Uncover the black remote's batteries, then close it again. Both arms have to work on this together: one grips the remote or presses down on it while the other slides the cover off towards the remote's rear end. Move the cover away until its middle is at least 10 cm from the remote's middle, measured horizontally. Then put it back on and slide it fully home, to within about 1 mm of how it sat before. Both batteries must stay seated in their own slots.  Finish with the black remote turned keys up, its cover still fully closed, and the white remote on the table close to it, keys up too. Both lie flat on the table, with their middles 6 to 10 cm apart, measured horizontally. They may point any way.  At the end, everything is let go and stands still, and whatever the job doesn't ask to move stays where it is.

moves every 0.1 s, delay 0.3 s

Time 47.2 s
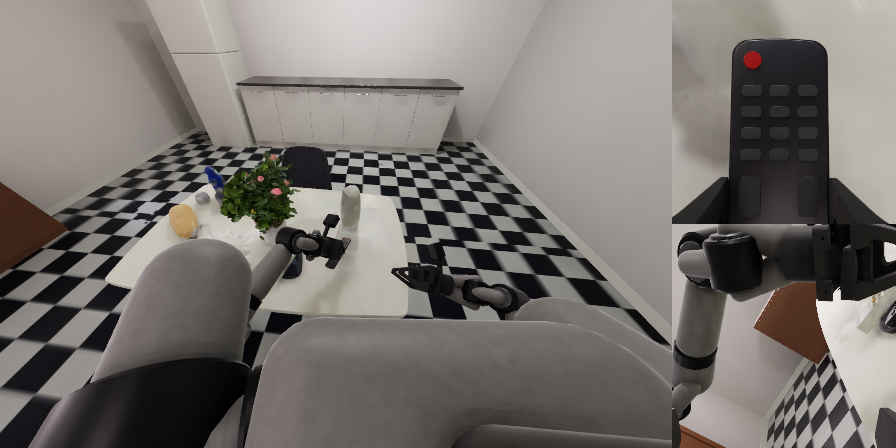C546 R537620320404489526504586551072e591601225 L500643355548577542583475451037e436600266

L502515508498501513490
L498517506500501509490
L500516502500501503490
Re505497501 L500515500e508507495
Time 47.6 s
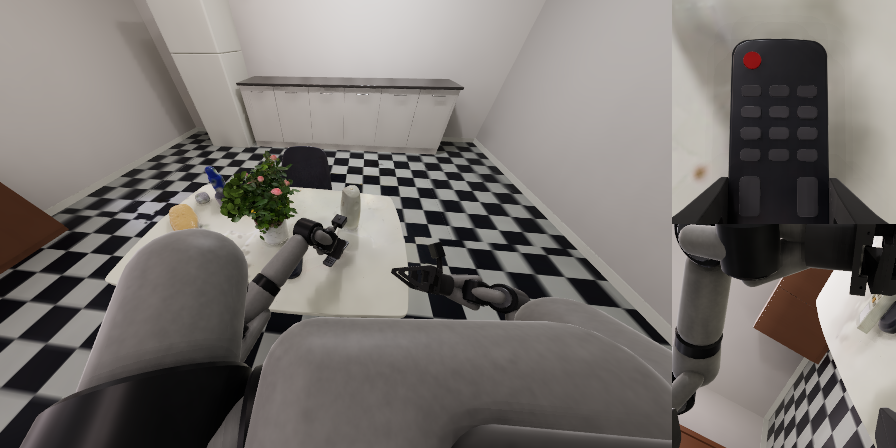C546 R537620320404489526504586551072e591600225 L498649359529587540586495449037e443600273

Re505497501 L500513500e510509493
L503509498500499500490
L504506498
L501507499
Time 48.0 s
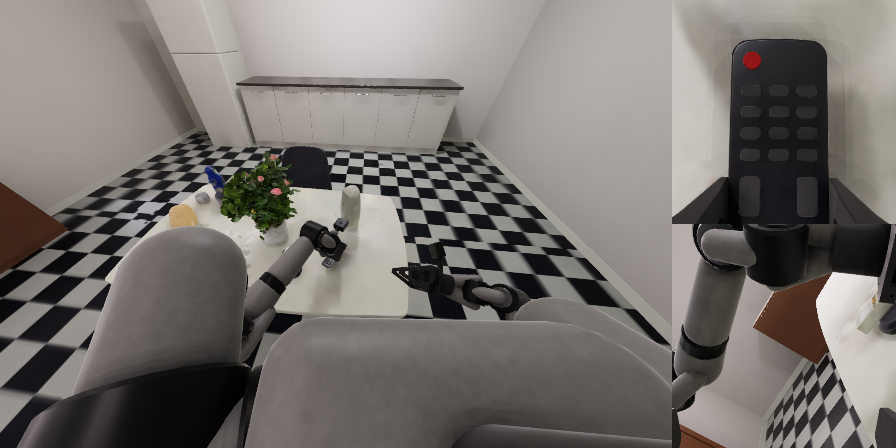C546 R537619320404489525504585552072e591600225 L496655361524588540585501448037e445600275

L500508500
L501508499
L502506498
L503505498
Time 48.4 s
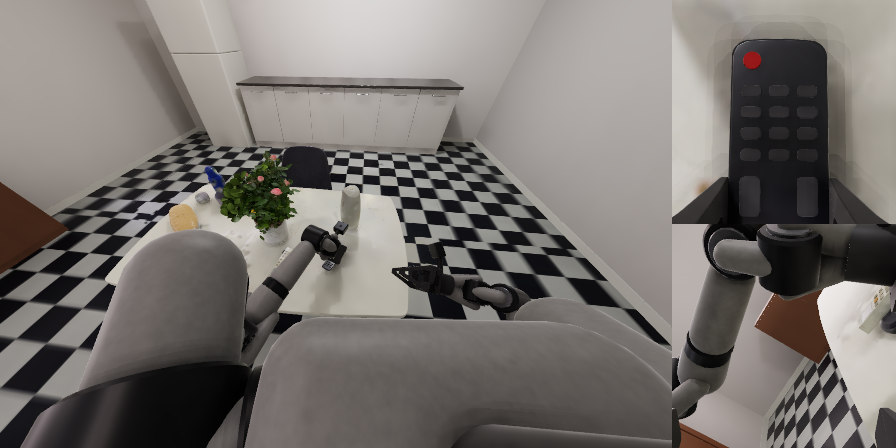C546 R537619319404489525504585552072e592600225 L496658361524588540586501449037e446602273

L502506498e507505496
L502505497e506505496
L503504496
L502504495
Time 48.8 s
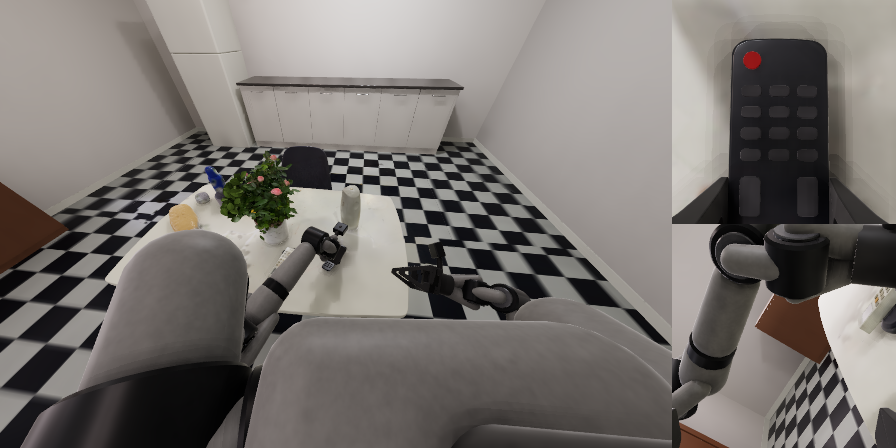C546 R537619319404489525504586552072e592600225 L496660361523588542585502448037e447602273

L502504495
L501504495
L501504496
L501504496
L501503496
L500503497
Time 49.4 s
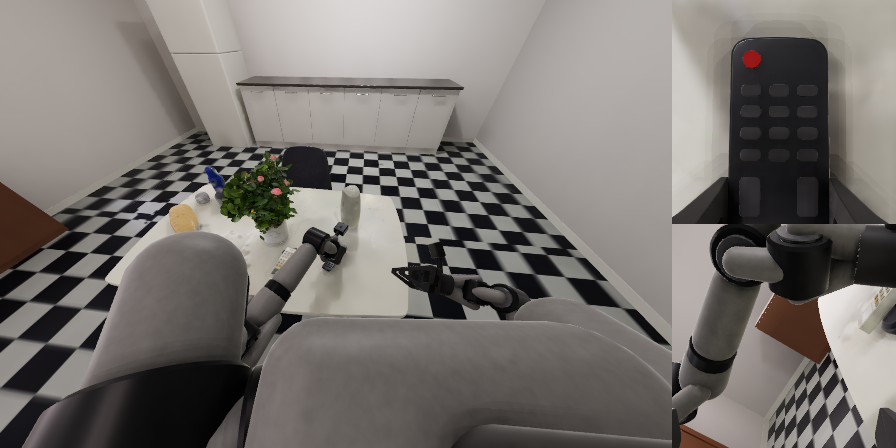C546 R537619319404489525504585552072e592600225 L497660361523588542586502448037e448603272

L500503497
L501503497
L501503497
L500502497
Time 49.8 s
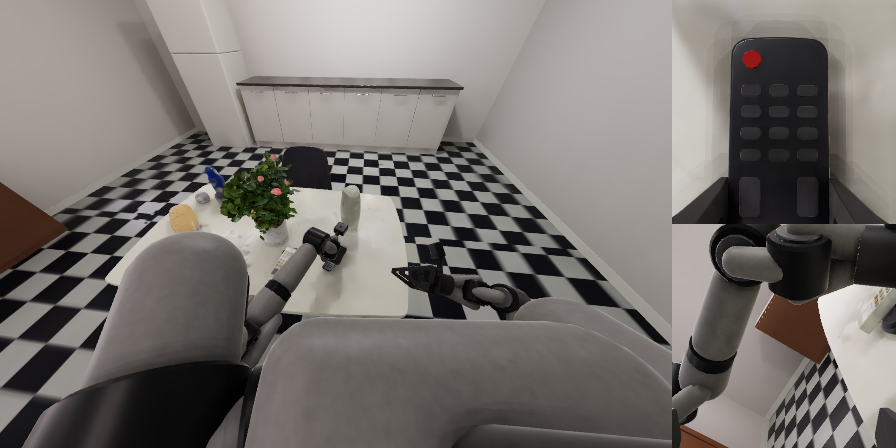C546 R537619319404489525504586552072e592600225 L497660361523588542586502449037e448603272

L500503497
L500503497
L501502498
L501502498
L501502498
L500502498
L500502498
L501502498499500500524
L501501498499500500524
L499499497499500500521
L500500500500500500505 B500500500
L500500500
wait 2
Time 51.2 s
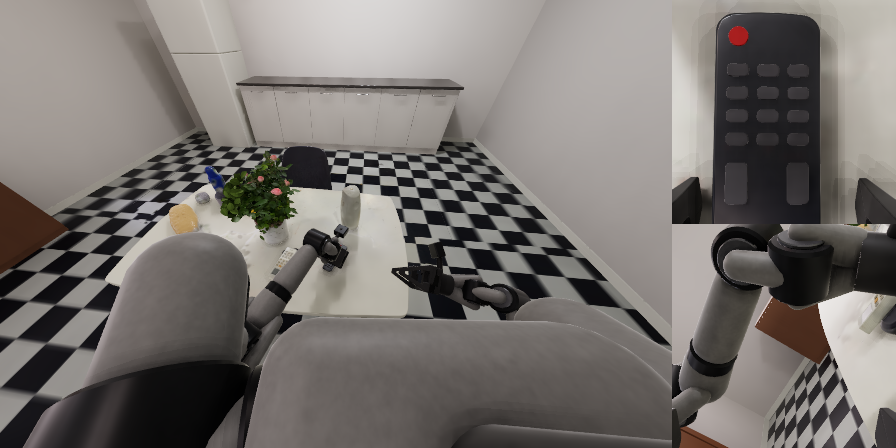C546 R537619319404489525504586552072e592600225 L497661359523589539586500449059e448603271

hold
L500496501
L499492500
L497482498
L494472499
L482465500506499500500
L473465498508499500500
L465475492508498500500
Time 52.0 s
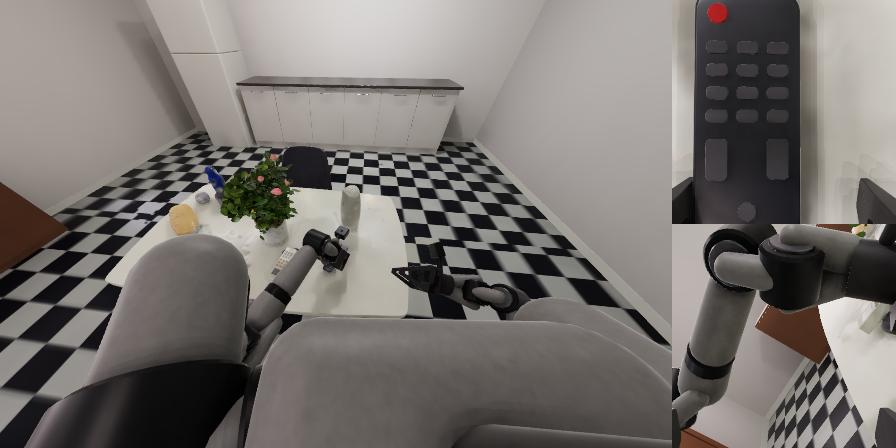C546 R537619319404489525504586552072e592600225 L498660355525590536586497448060e447604270

L465483489507498499500
L466485490508498498500
L467484491508498498500
L468483491508498499500
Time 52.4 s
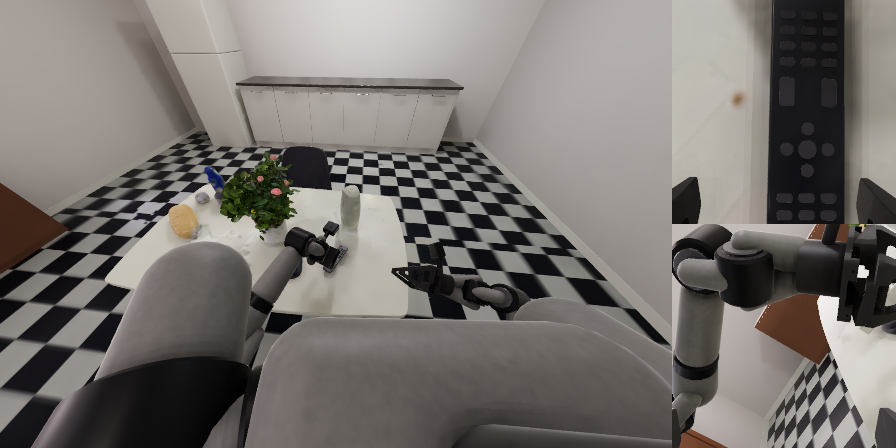C546 R537619319404489525504586552072e592600225 L487650352525587542587499450060e440603262

L469483491508499499500
L470483490508499498500
L469483489507499498500
L472484488507499498500
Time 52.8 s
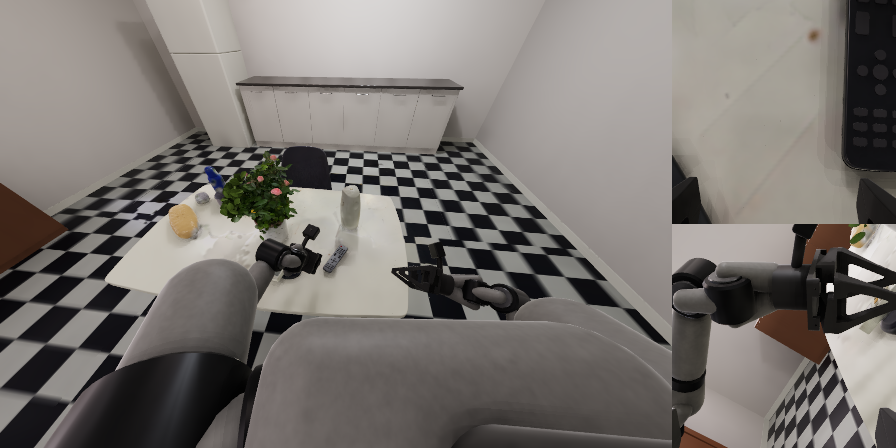C546 R537619319404489525504586552072e592600225 L473646347526583550589500454060e431602249

L472484489507499498500e481480471
L473484488507499498500e473470474
L470484489508499500500
L473485489507500500500
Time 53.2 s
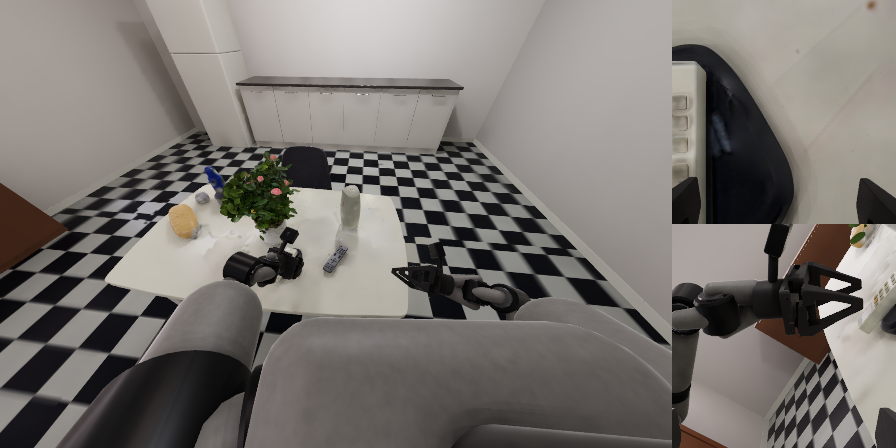C546 R537619319404489525504586552072e592600225 L460641341528577557590499457060e425598235

L480489489505501499500
L485489493505500499500
L487489496505500499500
L489488499505500499500
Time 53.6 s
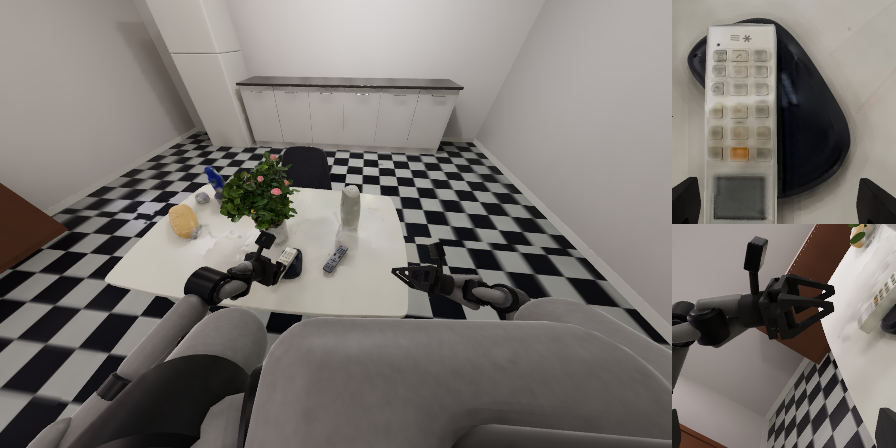C546 R537619319404489525504586552072e592600225 L446637336528572563592500460060e419589224

L494491502504500500500
L494491503504500500500
L493490503504500500500
L491490503504499500500
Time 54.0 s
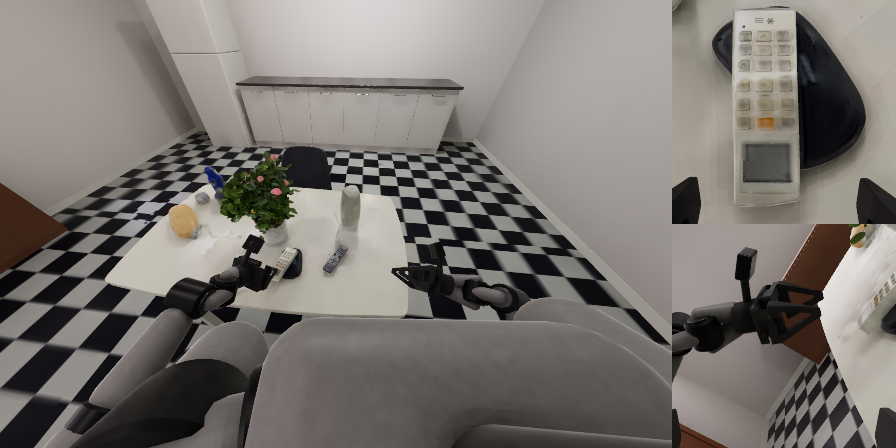C546 R537619319404489525504586552072e592600225 L441636333529570565592500460060e421588218

L493490503504500500500e509506495
L493489503504500500500e509506495
L492489504504500501500
L495490504504500501500
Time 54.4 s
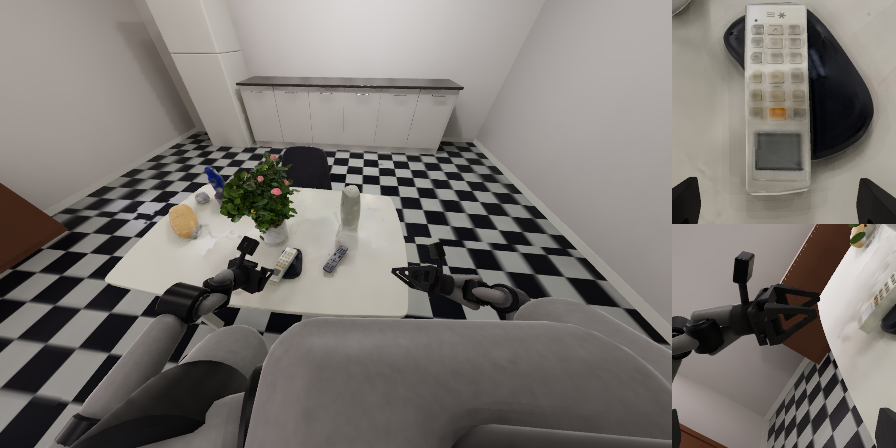C546 R537619319404489525504586552072e592600225 L439635331529569566592499461060e422588215

L497491505503500501500
L498492506503500501500
L499491507503501501500
L499492506503501501500
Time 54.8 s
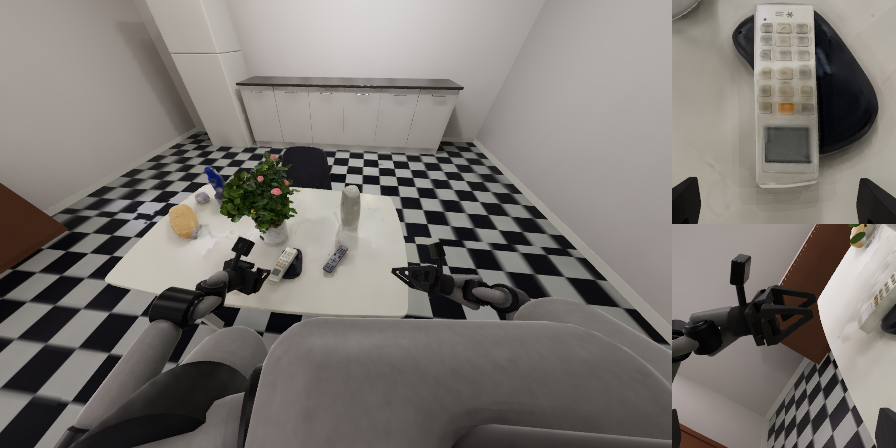C546 R537619319404489525504586552072e592600225 L437634331530568568592499461060e424589213

L499491506503501502500
L500493505
L501495504
L501497502
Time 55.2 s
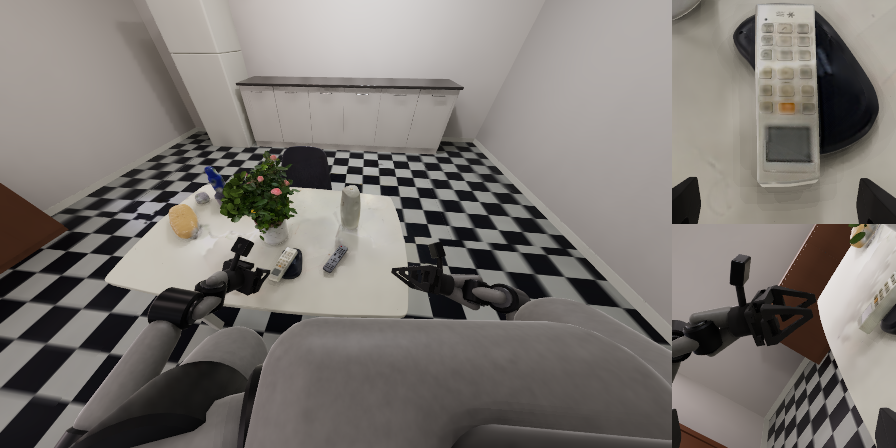C546 R537619319404489525504586552072e592600225 L437634331530567568592499461060e425589213

L502498501
hold
hold
hold
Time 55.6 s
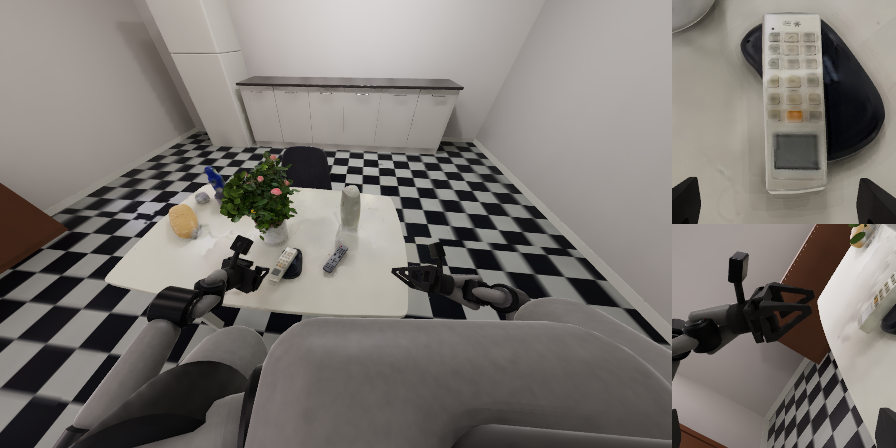C546 R537619319404489525504586552072e592600225 L436633332529566569592500461060e424589213

hold
L502507504499499500512
L505514508498499501512
L507523513496499501507
L505528517495499503500
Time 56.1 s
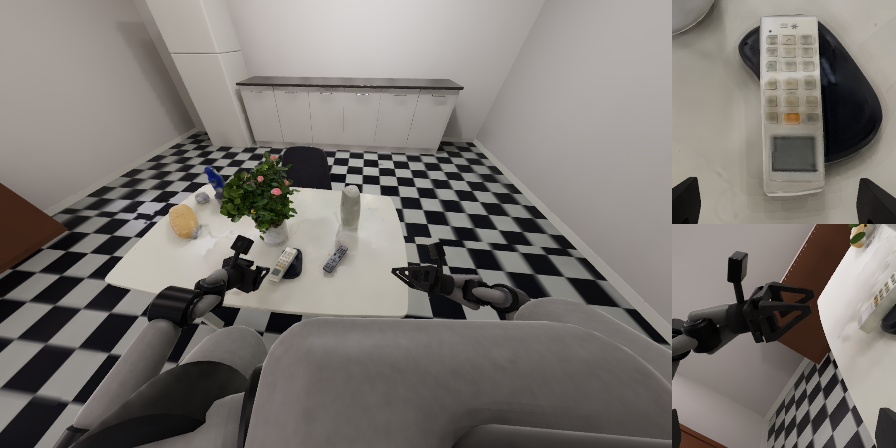C546 R537619320404489525504586552072e592600225 L437633332529566569592500461065e424589215

L504524516495499503500
L502520515497499503500
L500518514498499502500
L501516512
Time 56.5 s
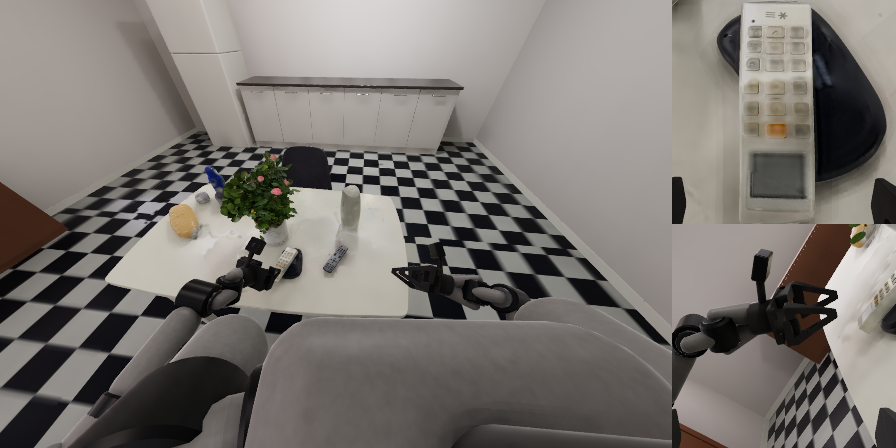C546 R537619319404489525504586552072e592600225 L442642337528570566592499461072e421590222

L499512511499499502500
L499510509
L498508507
L498507506
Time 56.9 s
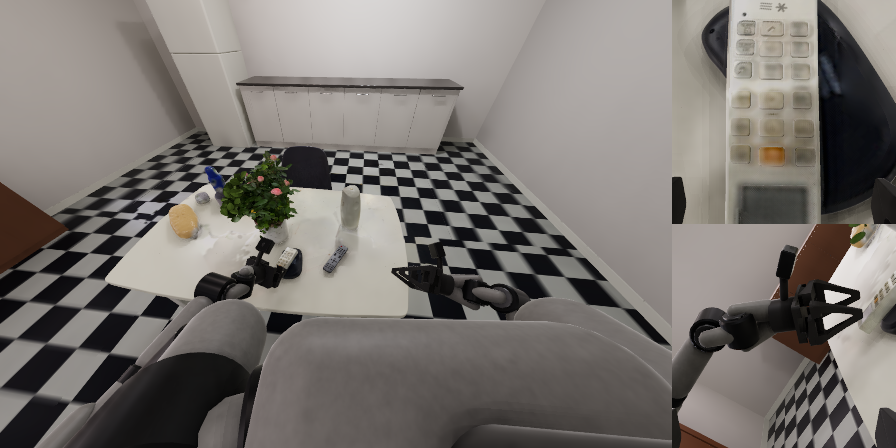C546 R537619319404489525504586552072e592600225 L444649341527572564592499462072e419591229

L498507505
L498507505
L498506504
L499505504
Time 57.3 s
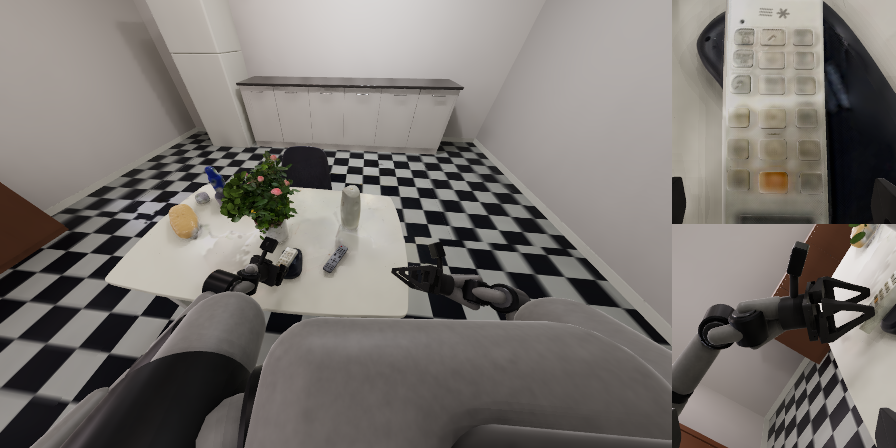C546 R537619319404489525504586552072e592600225 L444652344526573563592500461072e419592233

L498505504
L498505502e497497505
L497503500e497497503
L498503499
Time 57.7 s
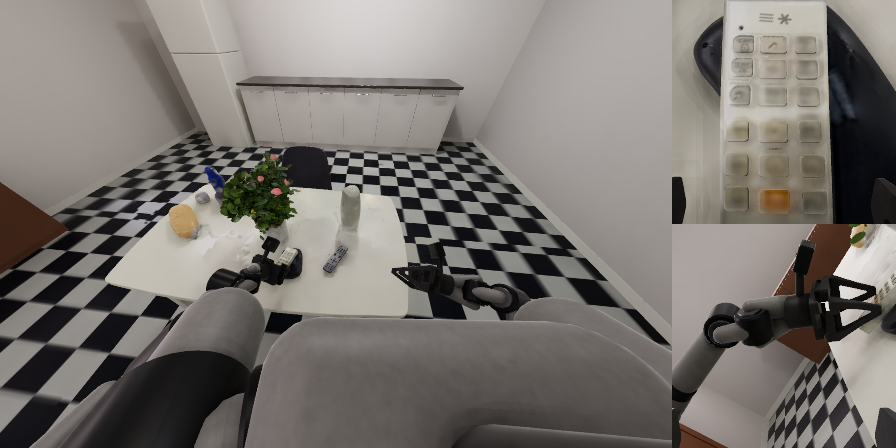C546 R537619319404489525504586552072e592600225 L445654346526573563592501461072e419592235

L497503499
L497503499
L497503498
L498502499
